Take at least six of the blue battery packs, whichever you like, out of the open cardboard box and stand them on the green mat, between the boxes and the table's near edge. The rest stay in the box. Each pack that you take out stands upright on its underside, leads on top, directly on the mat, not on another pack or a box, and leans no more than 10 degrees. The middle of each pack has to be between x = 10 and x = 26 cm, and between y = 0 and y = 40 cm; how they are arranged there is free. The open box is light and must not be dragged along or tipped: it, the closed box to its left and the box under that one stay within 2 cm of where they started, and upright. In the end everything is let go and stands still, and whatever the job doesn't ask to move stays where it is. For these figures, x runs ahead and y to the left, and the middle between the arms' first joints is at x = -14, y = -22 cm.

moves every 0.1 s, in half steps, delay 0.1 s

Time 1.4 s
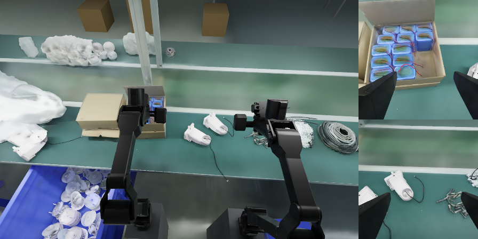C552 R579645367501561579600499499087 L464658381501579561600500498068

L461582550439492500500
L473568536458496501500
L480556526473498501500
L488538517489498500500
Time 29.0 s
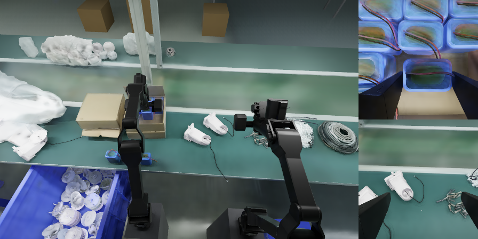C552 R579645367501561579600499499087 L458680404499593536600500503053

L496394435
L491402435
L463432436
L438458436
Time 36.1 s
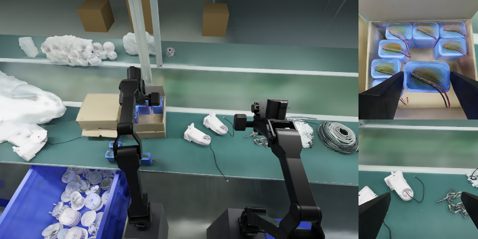C552 R579645367501561579600499499087 L456662401499587549600499502053

L458458392502502501490
L442502388500504500490
L439524384500506500490
L447562401503506499490
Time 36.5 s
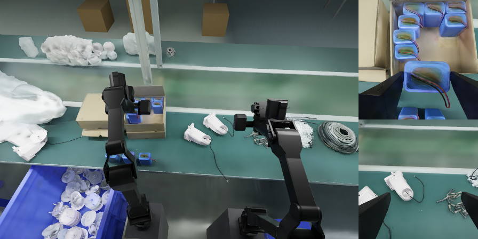C552 R579645367501561579600499499087 L446660378501587549600499500053

L457590418503506499490
L473616447502506501490
L482622466
L493612486
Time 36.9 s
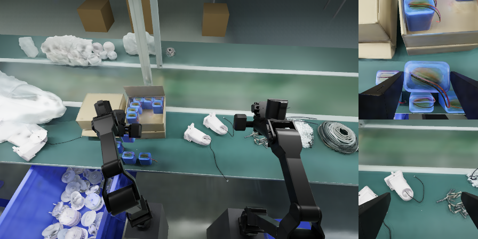C552 R579645367501561579600499499087 L439681365503587550600498497053

L498598495
L499576502
L501562503
L499538502
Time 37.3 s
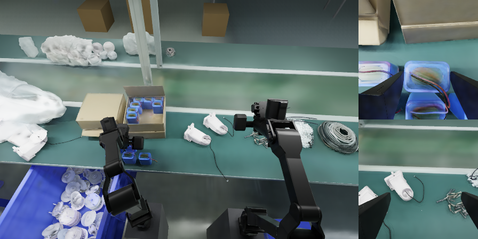C552 R579645367501561579600499499087 L439698363503586550600498497053

L499522502
L499510502500500500517
L499508502500500500517
L499502502502502501515
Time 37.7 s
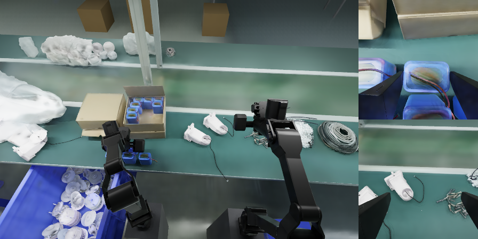C552 R579645367501561579600499499087 L439702364503586550600498497072

hold
hold
hold
hold
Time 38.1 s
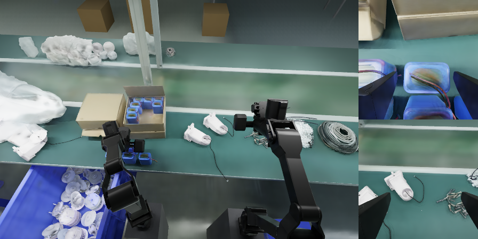C552 R579645367501561579600499499087 L439702364503586551600499496069

hold
L503480503
L502464505
L508424517
L513396525
L528386547
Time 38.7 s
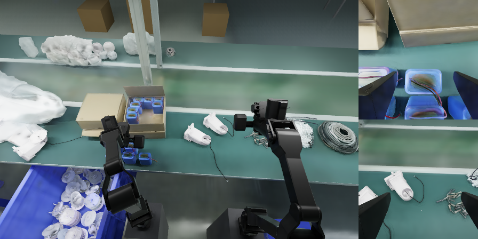C552 R579645367501561579600499499087 L441689367503586551600499496069

L537396564500498500500
L551420588503496499500
L556442601
L561470610503496499500
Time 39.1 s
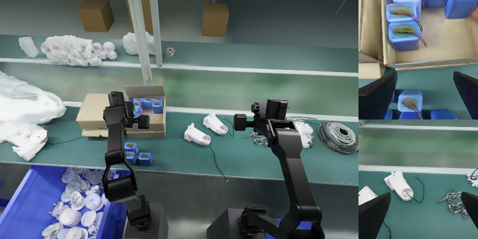C552 R579645367501561579600499499087 L450672384503585552600498498069

L562482612504494502500
L561496610
L558500606502496501500
L550508590
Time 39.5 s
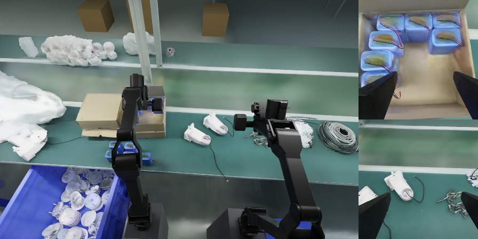C552 R579645367501561579600499499087 L462671406501585553600500500069

L543514577
L530522557
L523528543
L511526524
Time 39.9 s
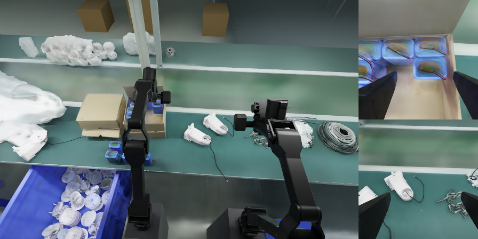C552 R579645367501561579600499499087 L469675418500585553600500500069

L508518512
L503508503
L501504503
hold
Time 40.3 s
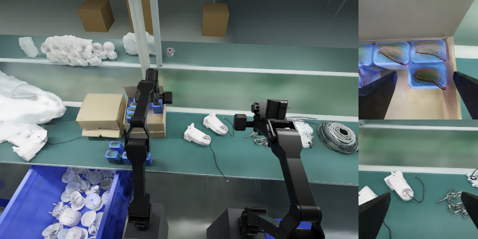C552 R579645367501561579600499499087 L470678420500585553600500501069

hold
hold
L498510499500498500500
L497520501500496500500
L499526502
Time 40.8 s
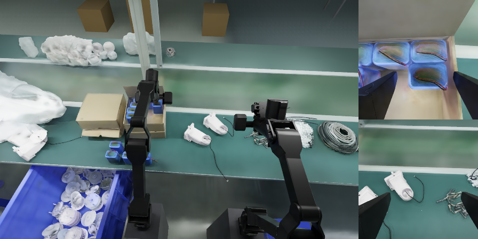C552 R579645367501561579600499499087 L470680420499585553600500502069

L498522499
L498518499
L500510500
L492506499
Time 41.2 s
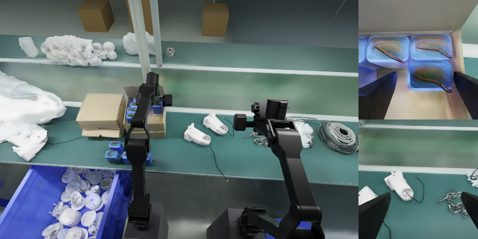C552 R579645367501561579600499499087 L470683420499585553600500502069

L483504499
L485510500
L489516500
L498514499497500501465
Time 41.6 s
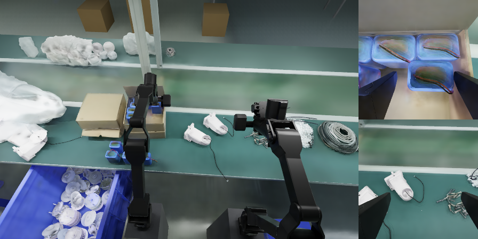C552 R579645367501561579600499499087 L468684420500585553600499502069

L498506499500500500465
L498502499500498500479
L499504497500500500482
L498502499500500500482
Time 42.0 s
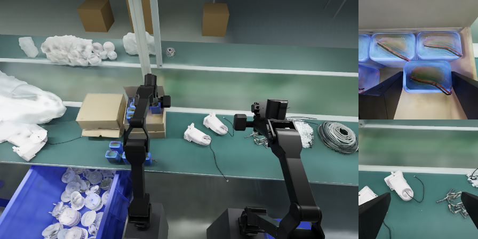C552 R579645367501561579600499499087 L468685420499585553600499502053

L500504500497500501482
hold
hold
hold
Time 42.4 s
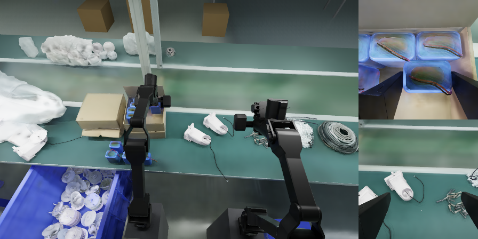C552 R579645367501561579600499499087 L468685420499585553600500502053

L499486487
L500472474
L501434448
L504400430
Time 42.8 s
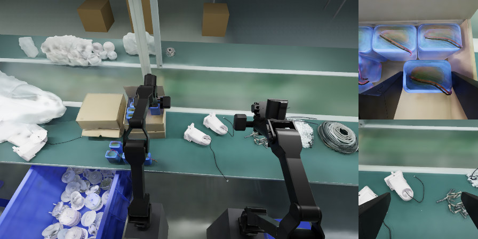C552 R579645367501561579600499499087 L467681415499586551600500503053

L503388414
L502390409
L491426396
L482454385504504500490
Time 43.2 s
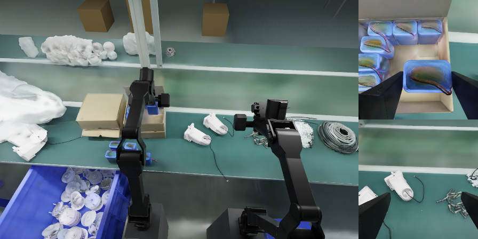C552 R579645367501561579600499499087 L467660396499586552600500503053

L472500379503506499490
L471526376503508499490
L476566396503506499490
L482594416502506501490
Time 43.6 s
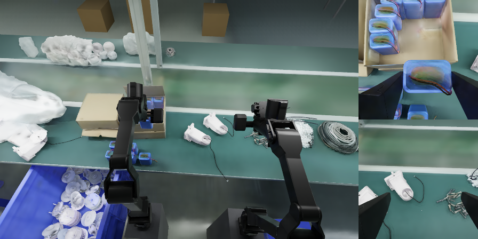C552 R579645367501561579600499499087 L461665372501585552600499499053

L488612447
L493616466
L496606485
L499594493
